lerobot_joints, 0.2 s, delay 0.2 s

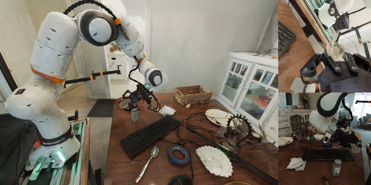R joints -3 31 16 -110 8 80 -45, 332 137 197, -89 3 -46, -38 53 76, 49. Camera 238 -499 609, 28 85 -45, 95 -32 -1
{"j1.pos": -2.7, "j2.pos": 30.8, "j3.pos": 16.1, "j4.pos": -109.8, "j5.pos": 7.7, "j6.pos": 80.4, "j7.pos": -44.7, "grip.pos": 56}

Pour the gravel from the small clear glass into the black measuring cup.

{"j1.pos": -3.6, "j2.pos": 24.5, "j3.pos": 11.0, "j4.pos": -116.6, "j5.pos": 2.9, "j6.pos": 79.9, "j7.pos": -35.3, "grip.pos": 11}
